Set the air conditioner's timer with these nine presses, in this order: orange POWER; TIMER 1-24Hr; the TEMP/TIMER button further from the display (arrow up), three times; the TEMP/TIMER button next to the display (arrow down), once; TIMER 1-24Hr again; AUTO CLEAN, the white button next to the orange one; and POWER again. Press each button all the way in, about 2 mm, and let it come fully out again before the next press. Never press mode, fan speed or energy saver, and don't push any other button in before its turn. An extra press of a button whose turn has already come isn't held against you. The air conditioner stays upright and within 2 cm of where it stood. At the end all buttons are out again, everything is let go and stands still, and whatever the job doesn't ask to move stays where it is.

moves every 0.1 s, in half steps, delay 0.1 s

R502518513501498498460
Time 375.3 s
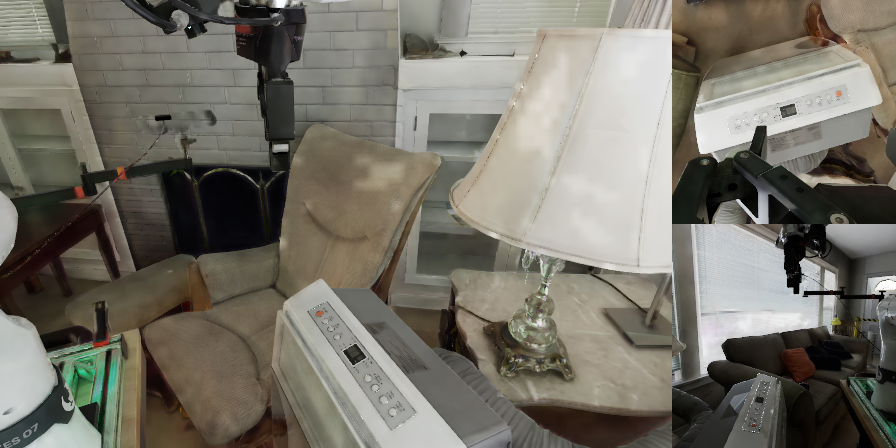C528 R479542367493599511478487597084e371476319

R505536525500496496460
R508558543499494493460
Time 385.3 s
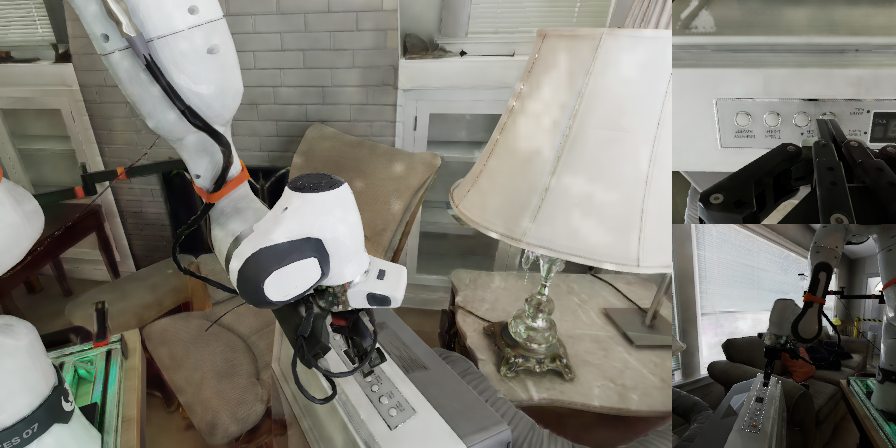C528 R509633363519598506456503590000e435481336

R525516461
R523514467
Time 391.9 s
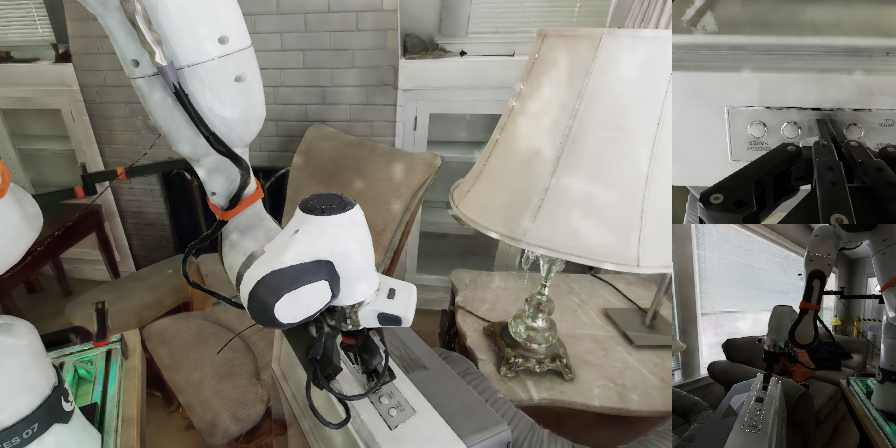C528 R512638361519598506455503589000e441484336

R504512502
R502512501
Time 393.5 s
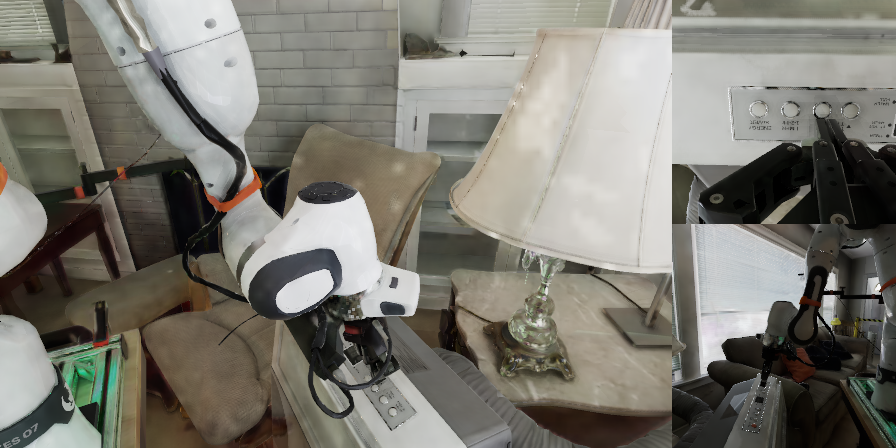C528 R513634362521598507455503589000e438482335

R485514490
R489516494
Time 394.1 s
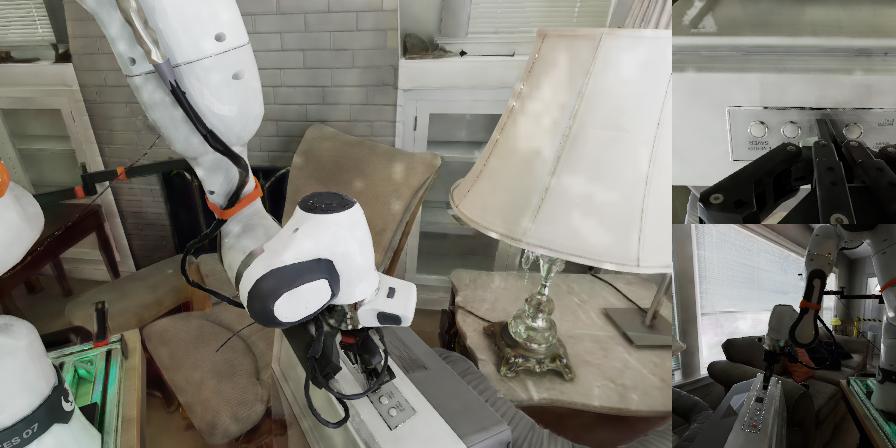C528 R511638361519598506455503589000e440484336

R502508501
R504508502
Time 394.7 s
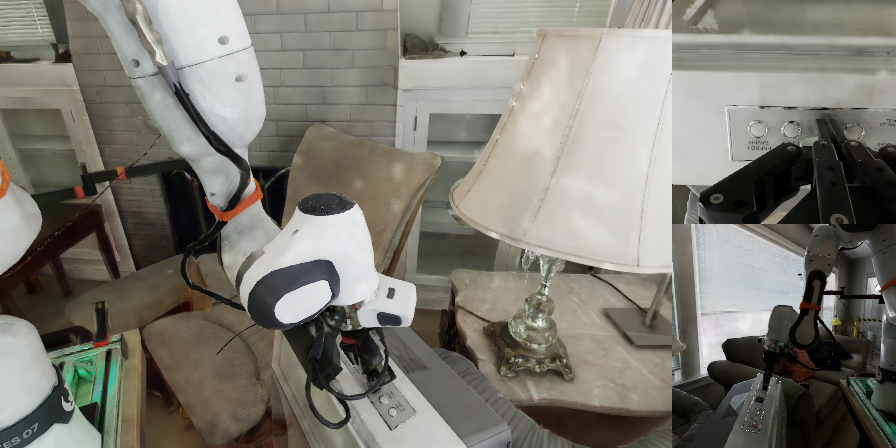C528 R512638361519598506455503589000e441484337

R502514501
R502514501
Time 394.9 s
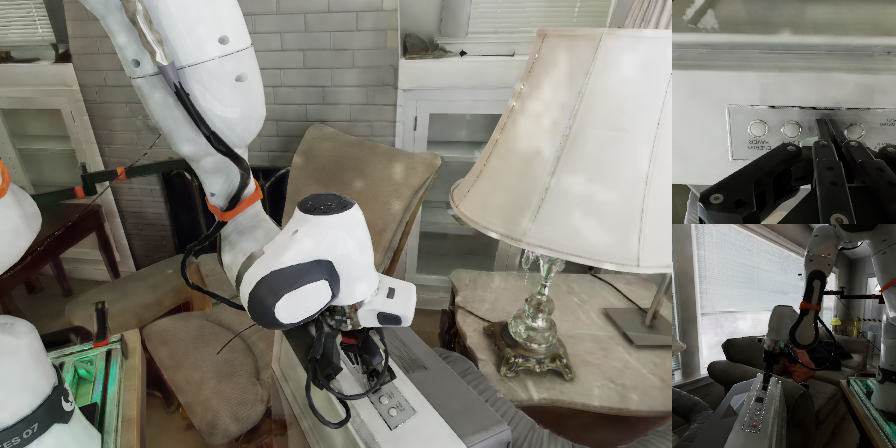C528 R512638361520598506455503589000e441484337

R502514501
R502514501
R502514501
R502514501
R496484498
R491454495
R484454509
R472456519
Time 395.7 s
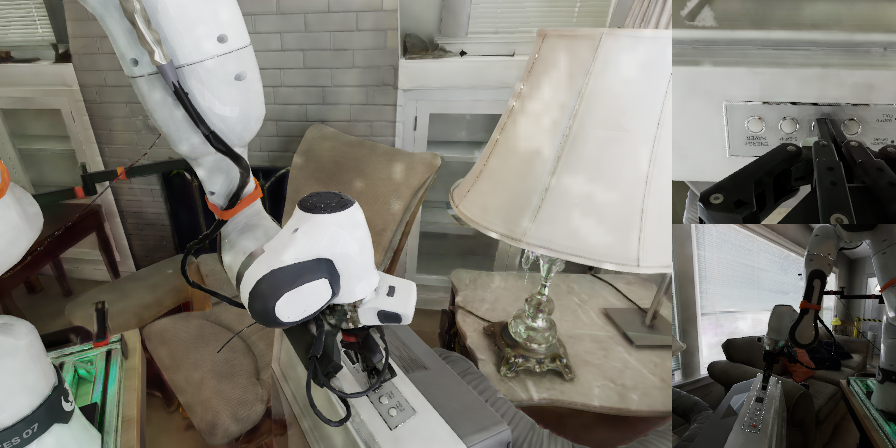C528 R512637362520598507455503589000e440484336

R469480520
R468500517
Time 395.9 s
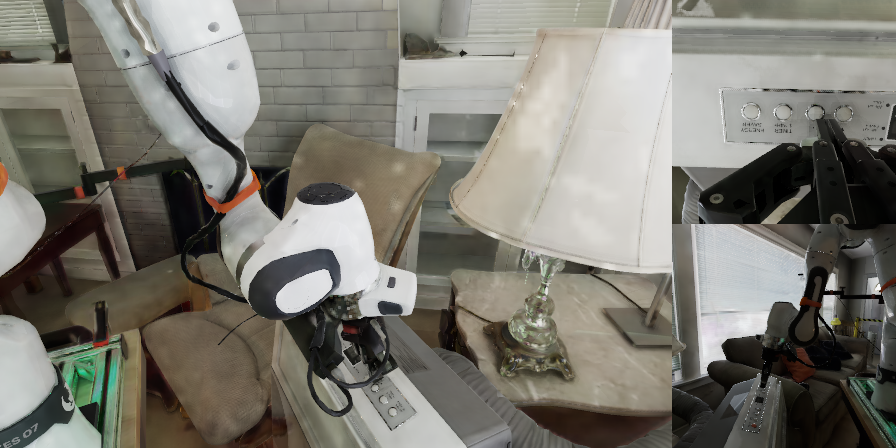C528 R512635364521598508454503589000e438483336

R472512510
R480512503
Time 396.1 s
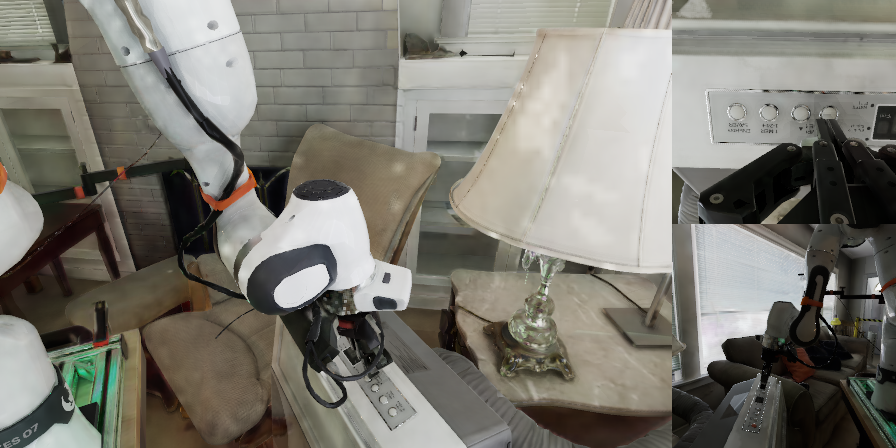C528 R511635366520598508454502589000e438482337

R488514498
R493514496
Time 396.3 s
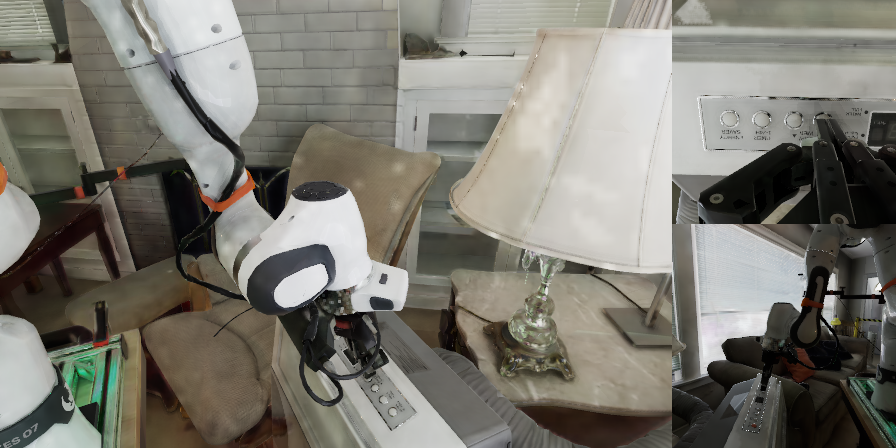C528 R509636367519598507454503589000e438483338

R497510496
R498508499
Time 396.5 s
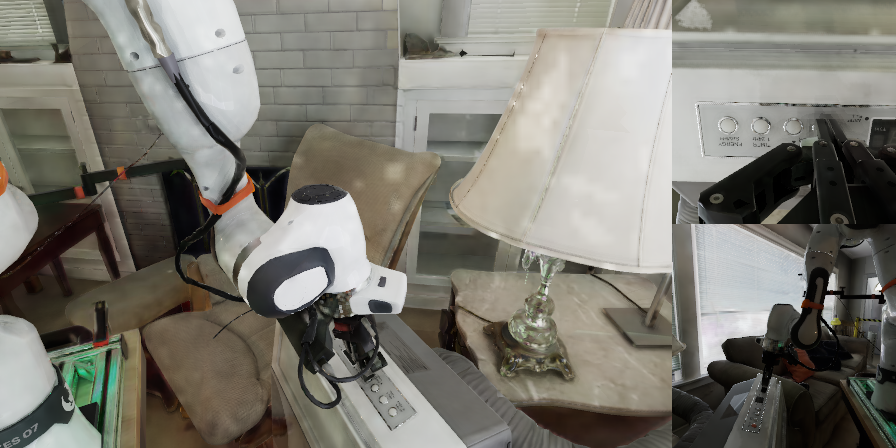C528 R509637366519598506455503589000e439483339

R502508501
R502508501
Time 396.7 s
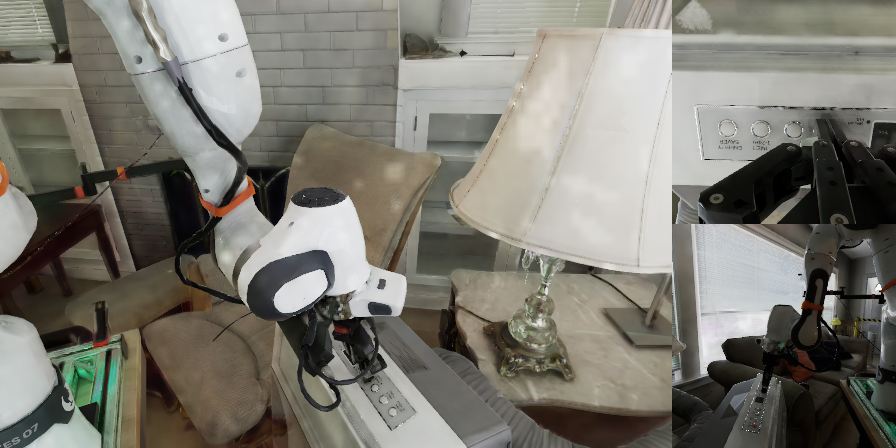C528 R509638366519598506455503589000e440484339

R502510501
R502512501
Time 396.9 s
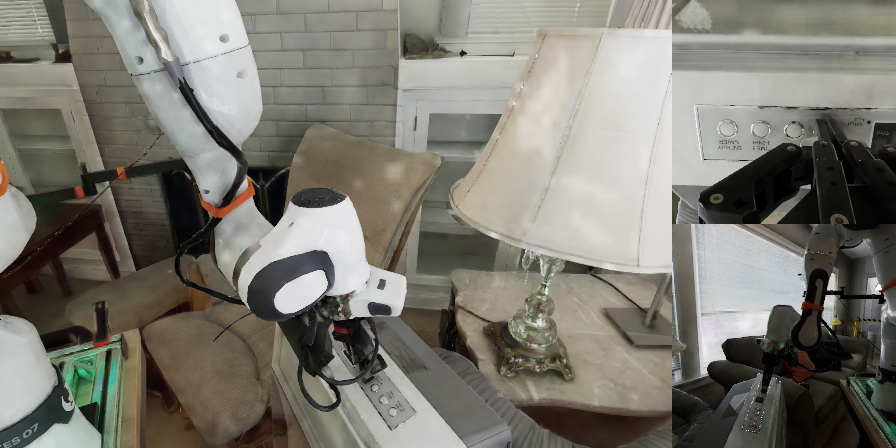C528 R509638366519598506455503589000e440484339

R502514501
R502514501
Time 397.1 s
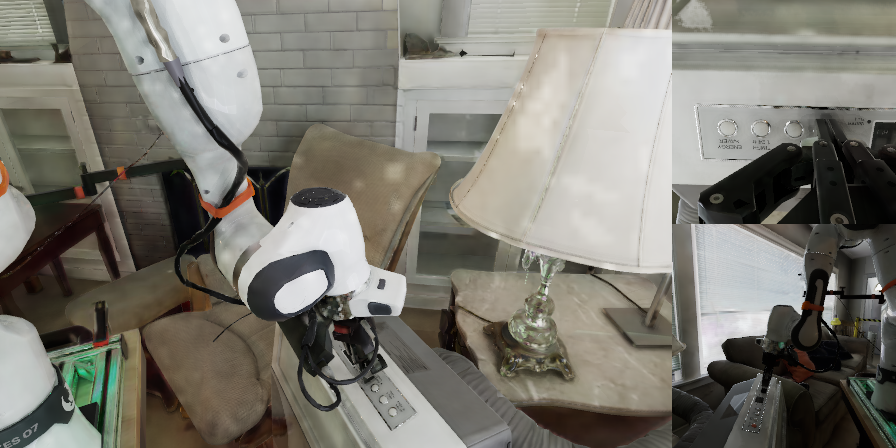C528 R509638366519598506455503589000e440484340

R502514501
R500514500
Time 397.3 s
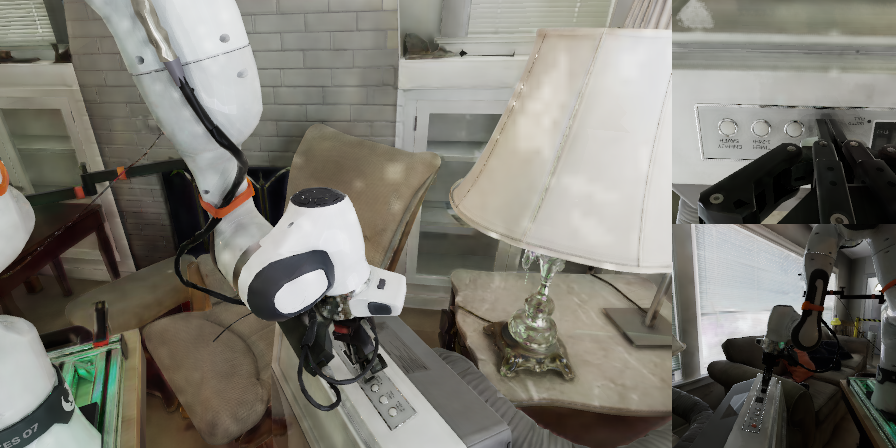C528 R509638366520598506455503589000e440484340

R500514500
R500514500
R500514500
R500514500
R500514500
R495486497
R489456494
R500452475
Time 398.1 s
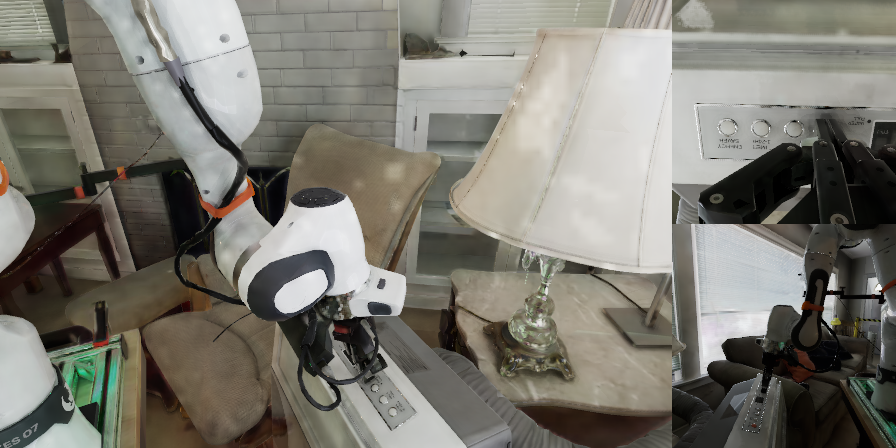C528 R509638367520598507455503589000e439484339

R507454449
R513472430
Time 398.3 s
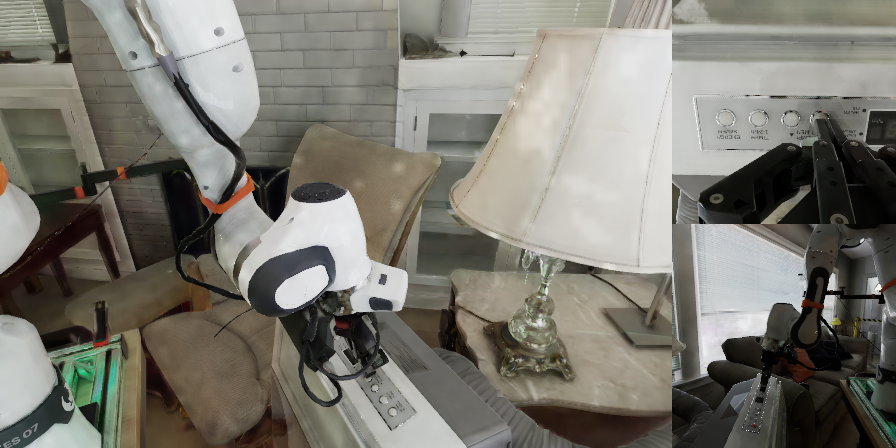C528 R510635367520598508455502589000e438483337

R513490430
R509502441
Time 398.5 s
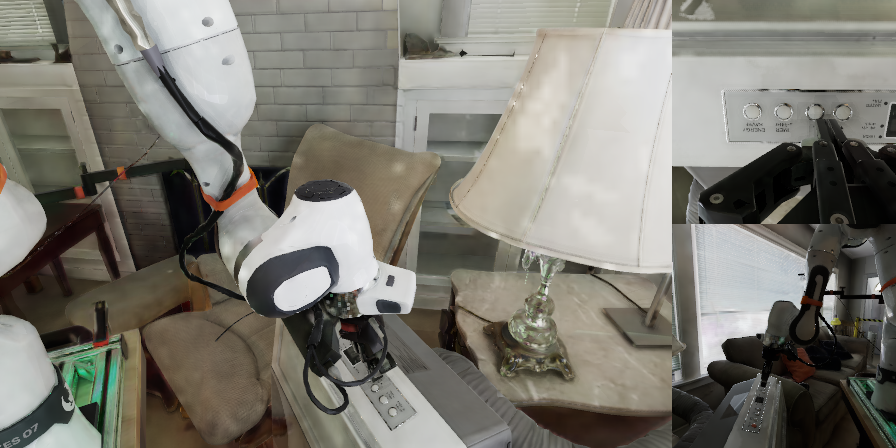C528 R513634362521598507456503590000e438482335

R503504461
R502512479
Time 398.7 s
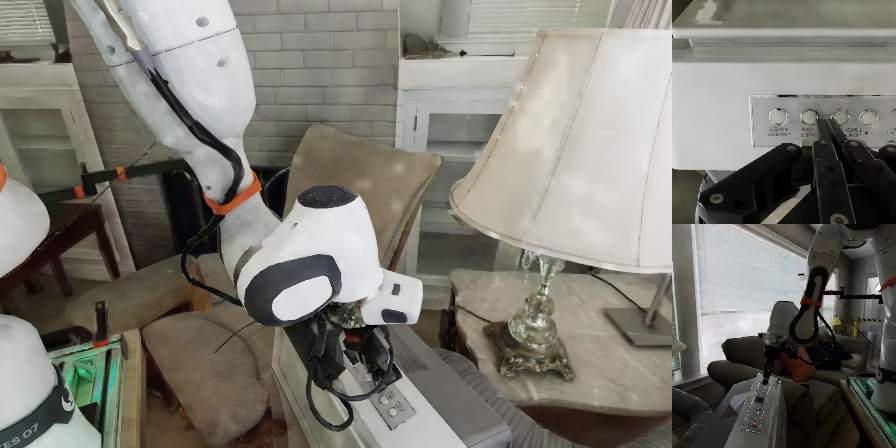C528 R514634357521598507456503590000e438482333

R501518489
R503516495
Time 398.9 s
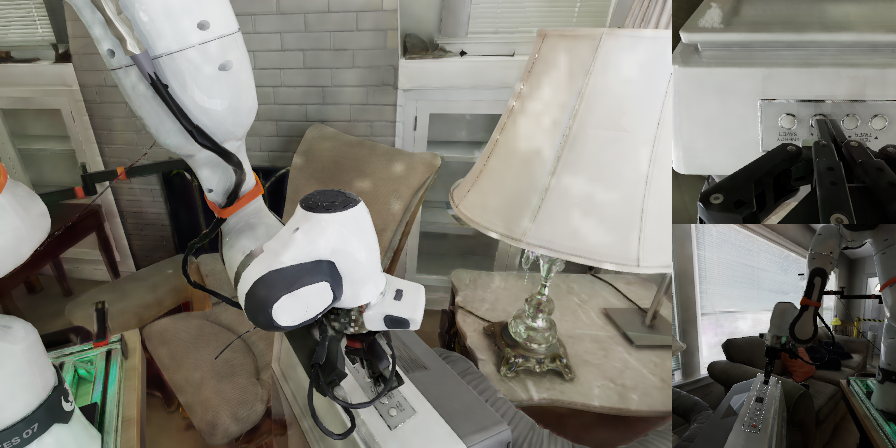C528 R514635356520598506456503590000e439483333

R504516493
R506514494
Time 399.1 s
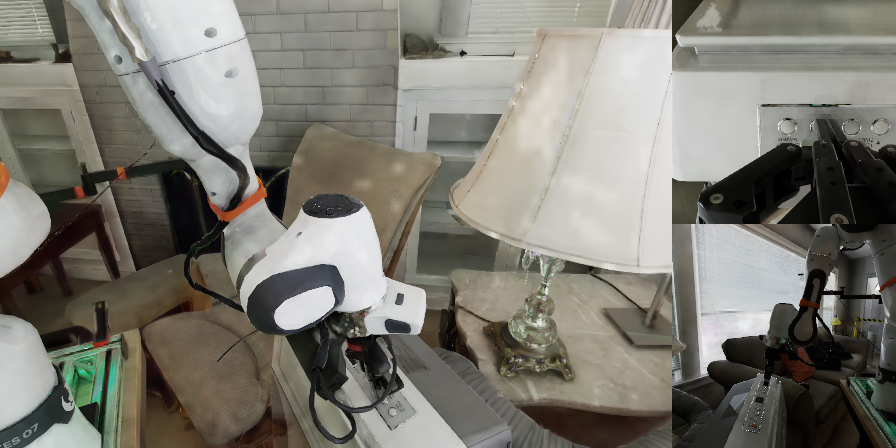C528 R514636356519598506456503590000e440483332

R505512496
R505510498
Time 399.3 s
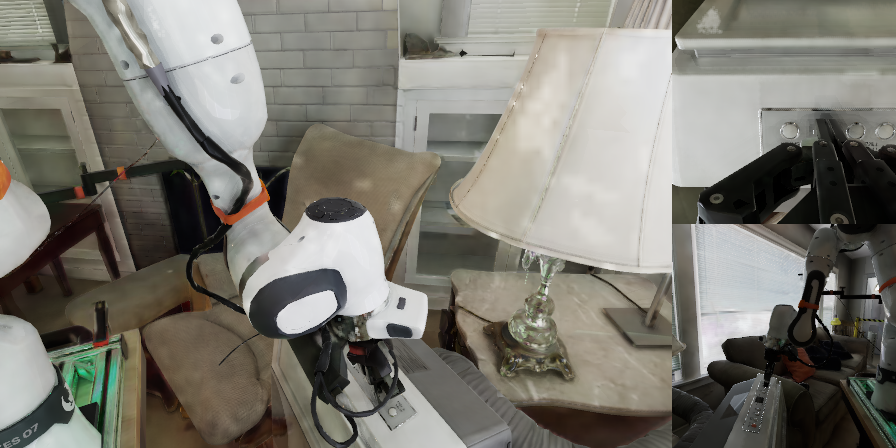C528 R514638356519598506457503590000e441484332

R504508500
R500500500500500500500
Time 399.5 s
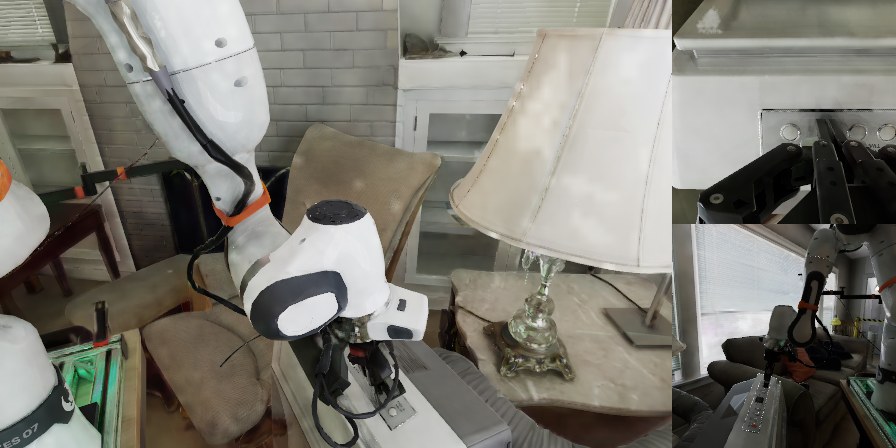C528 R514638356519598506456503590000e442484333

hold
hold
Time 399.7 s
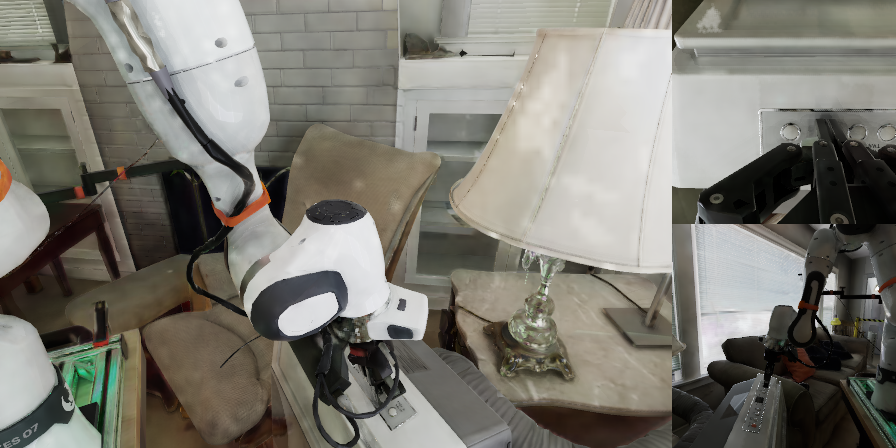C528 R514638356519598506456503590000e442484333

hold
R495472497
R489444494
R478434511
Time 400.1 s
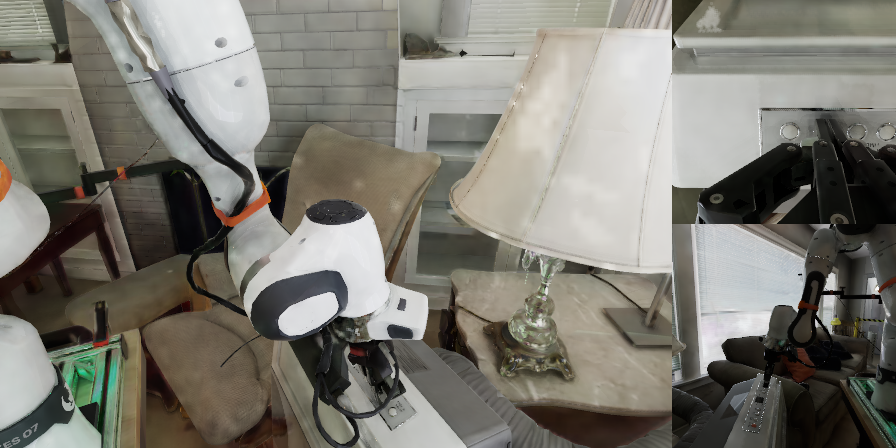C528 R515637356519598507456502590000e441484332

R464430521
R446450541498496504500
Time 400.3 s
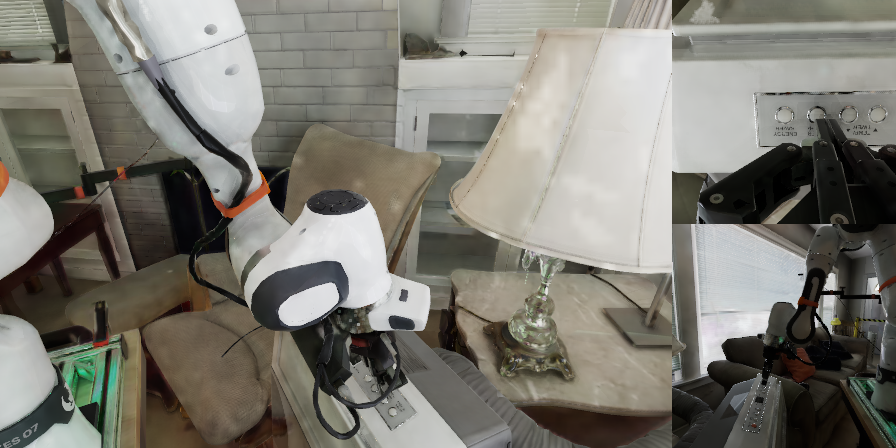C528 R515634358520598508457501590000e439483332

R436470556498496504500
R431488565
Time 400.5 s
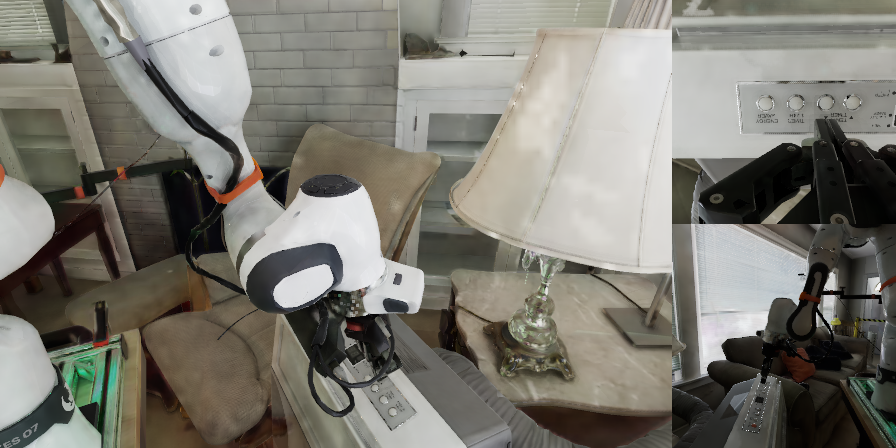C528 R513631363520598509456501590000e436481333

R432496570
R438496573498500504500
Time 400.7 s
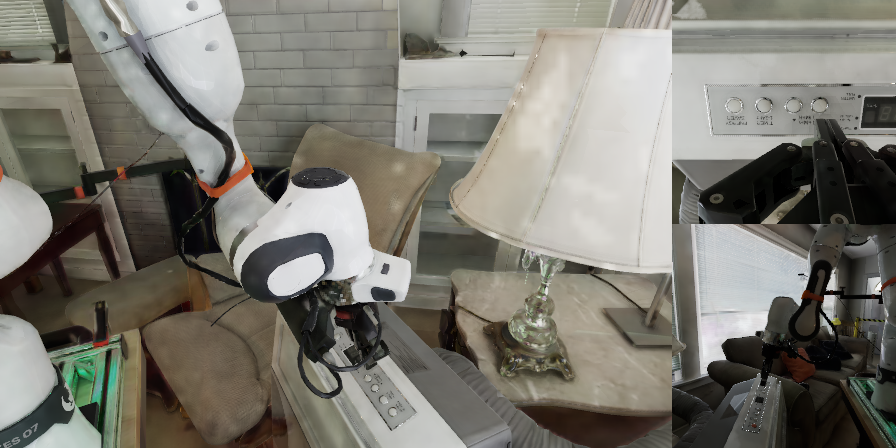C528 R509631369519598509456500590000e434480335

R442494573
R456490547
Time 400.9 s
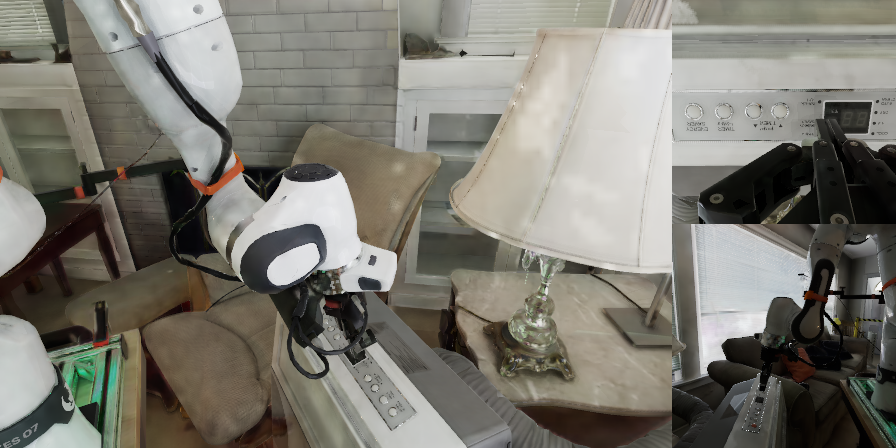C528 R505632376518598509455499590000e434480338

R459494546498498499500
R460496549
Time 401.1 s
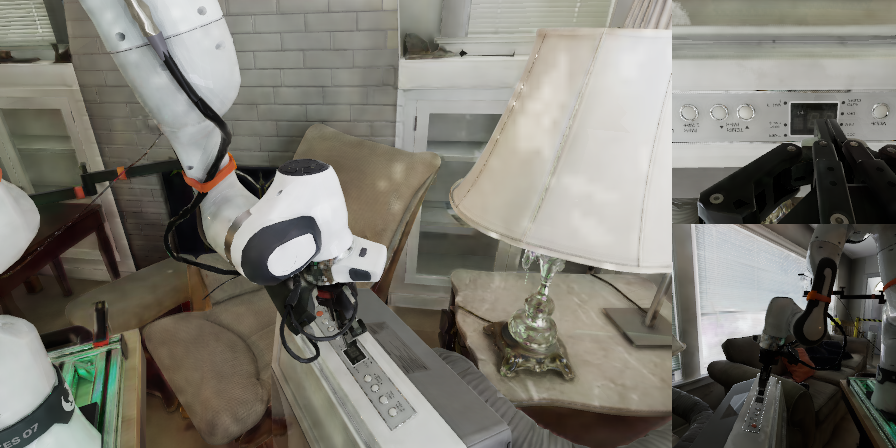C528 R502632381517598510455499589000e433480341

R455500562
R463498551501500498500
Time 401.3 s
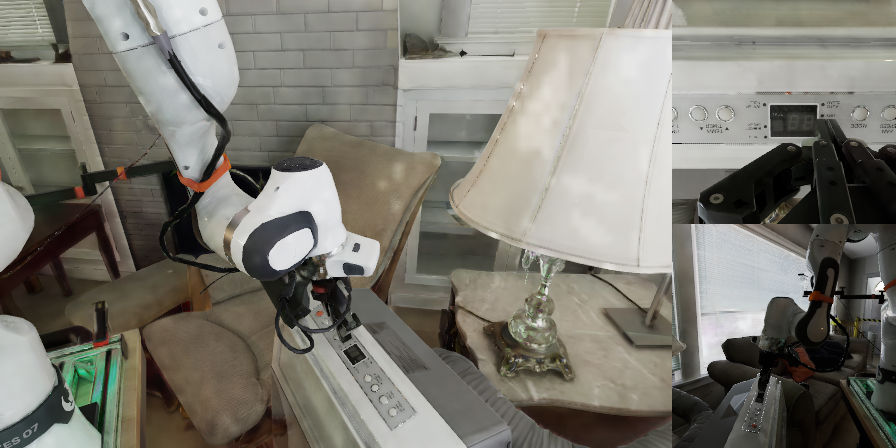C528 R499632385517598509455499589000e433480343

R462504557
R468508555502500501500
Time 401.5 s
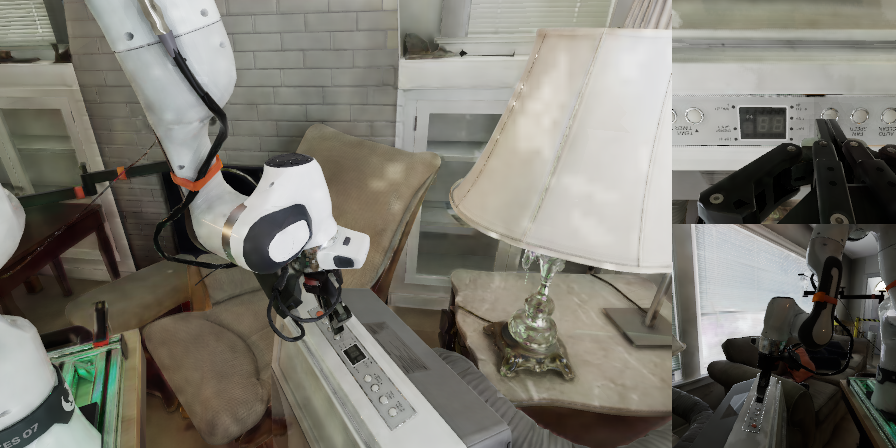C528 R496633391517598510455499589000e432480345

R469512558
R477510547
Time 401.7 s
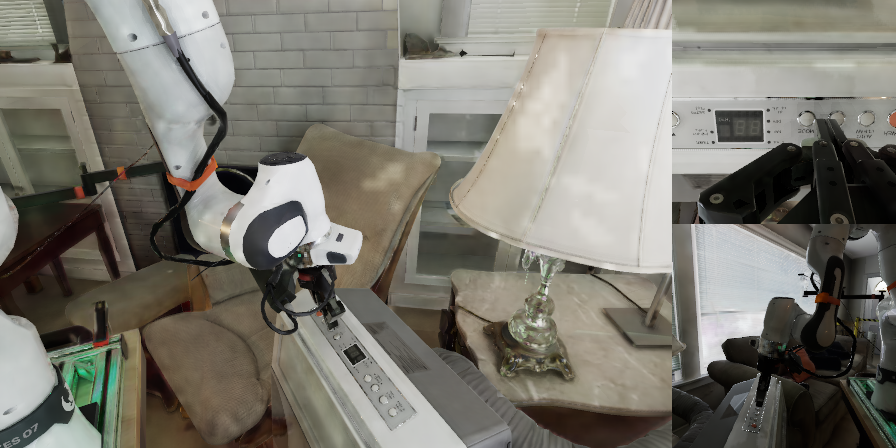C528 R493633395517598510455499589000e431481347

R485512540
R489514533501498498500
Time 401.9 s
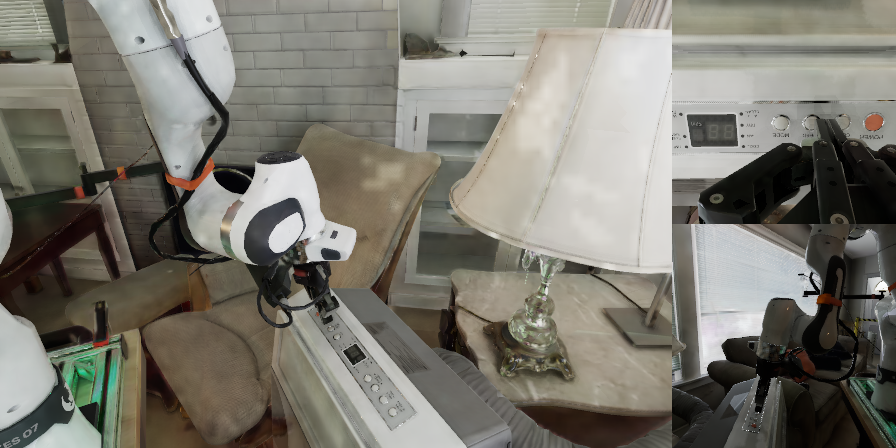C528 R491634399517598510455498589000e432481350

R492512527
R497514519
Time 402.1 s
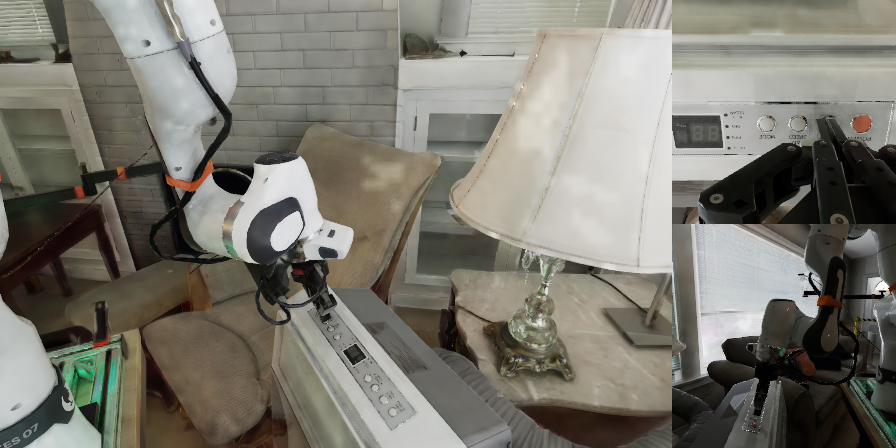C528 R490635402517598511454498589000e432482352

R501514510
R505512503
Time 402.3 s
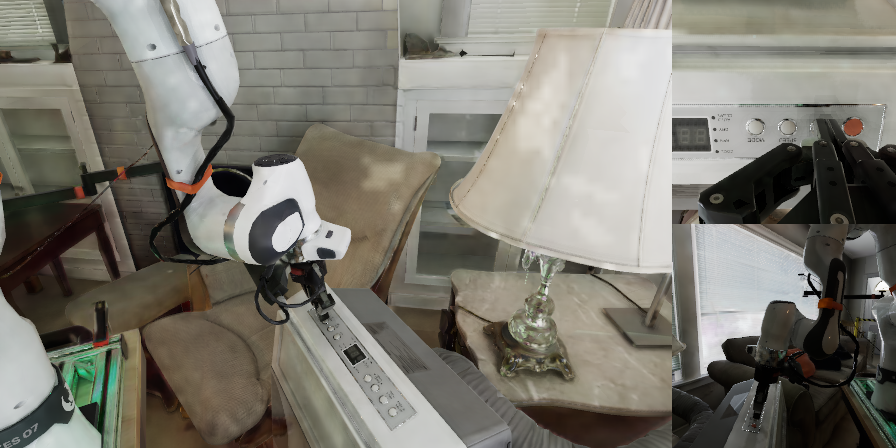C528 R489637403517598511454498589000e433483353

R506512501
R504510500
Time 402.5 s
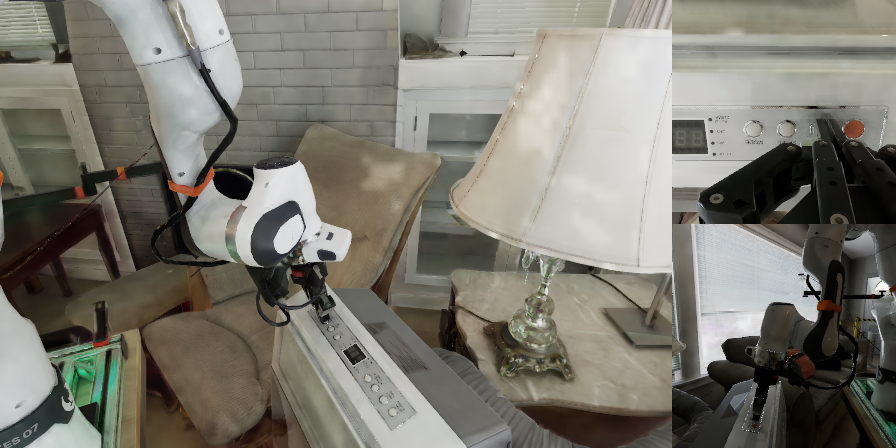C528 R490638404517598511454498589000e433484354

R504508500
R504510502
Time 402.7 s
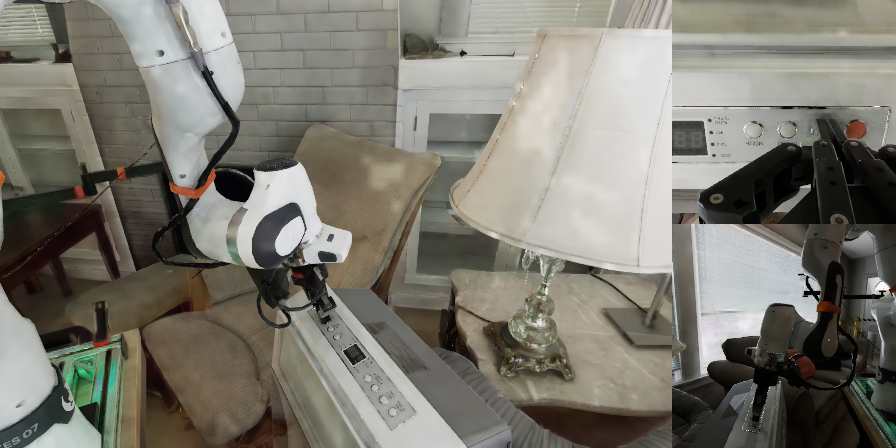C528 R490638404517598511454498589000e434484355

R504512502
R504516502
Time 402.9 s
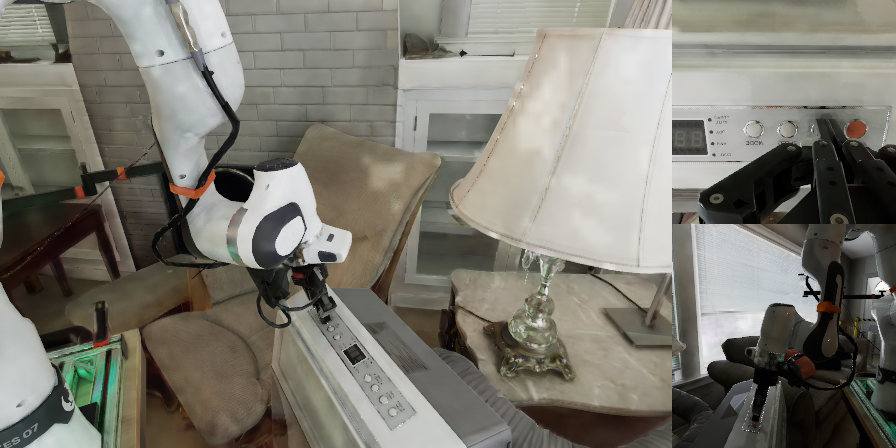C528 R490638404518598511454498589000e434484355

R504518502
R504522502
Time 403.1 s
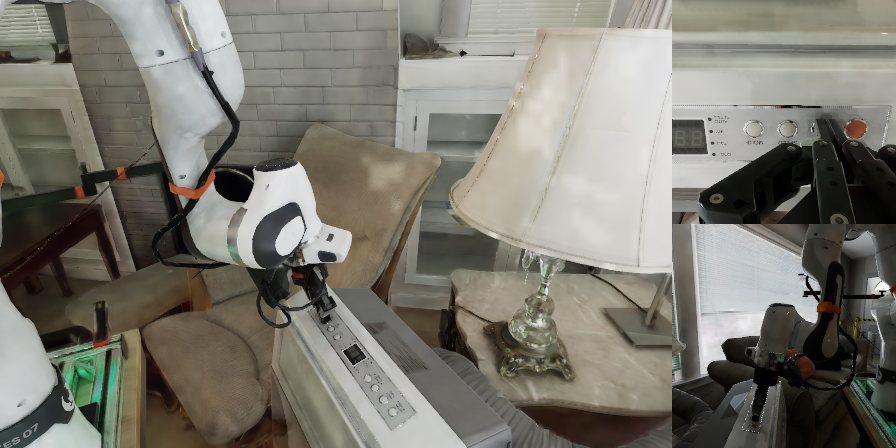C528 R490638404518598511454498589000e434484355

R504524502
R504524500
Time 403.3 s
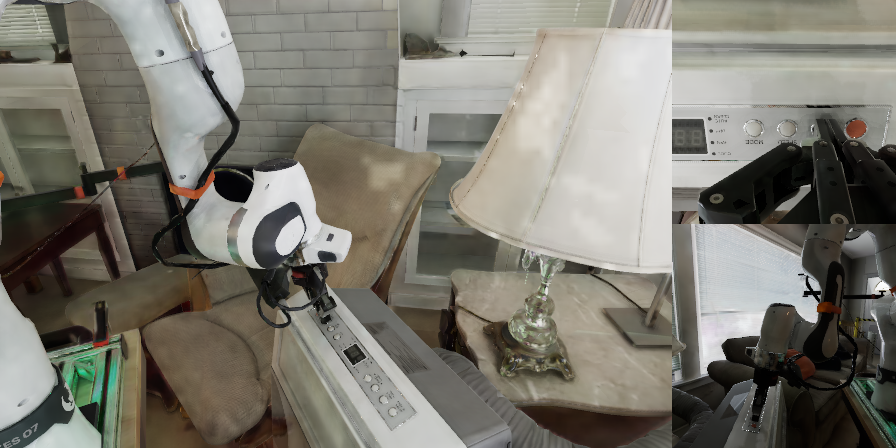C528 R490638404518598511454499589000e433484355

R504526500
R504526500
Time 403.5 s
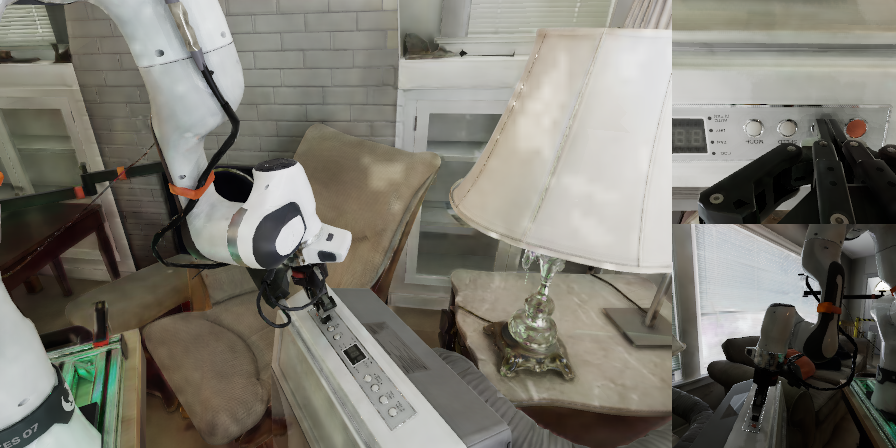C528 R490638404518598511454499589000e433484355

R504526500
R504526500
R504526500
R504526500
R504526500
R496490498
R489456494
R481454510
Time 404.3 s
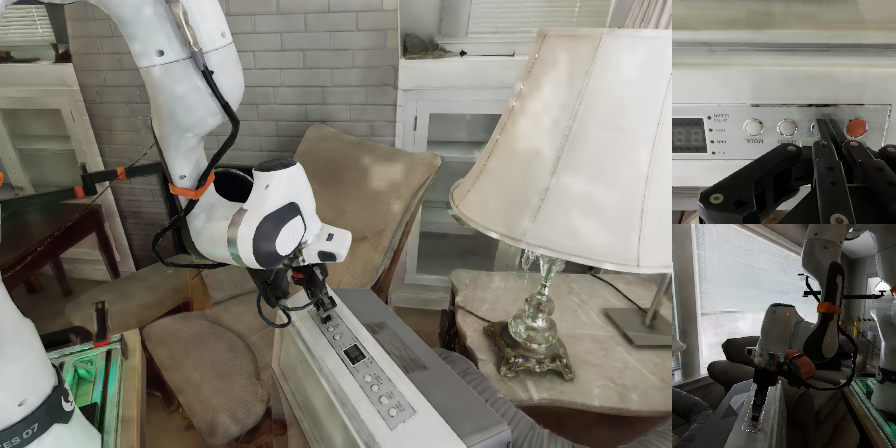C528 R490638404518598511454498589000e433484355

R474456518498500504500
R475466512
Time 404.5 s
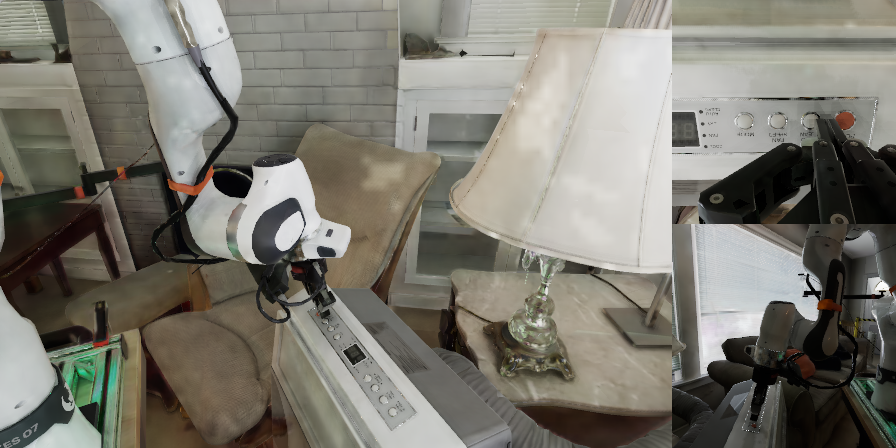C528 R490636406518598513454497589000e433483354

R478490506
R485506499
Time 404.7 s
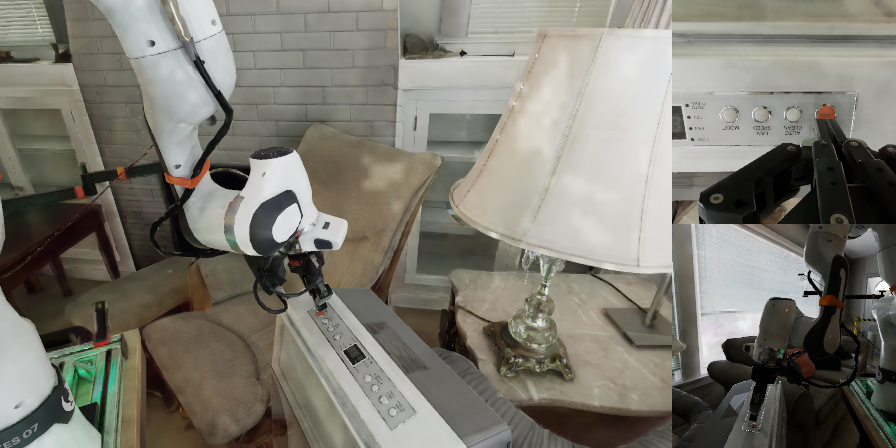C528 R488634409518598513453497588000e431482353

R490516497
R491518500
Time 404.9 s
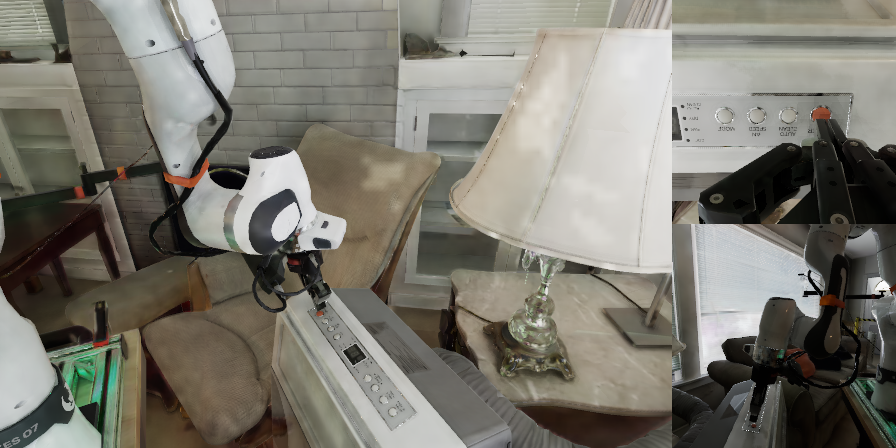C528 R487635409517598513454497588000e431483354

R495518502
R501516503
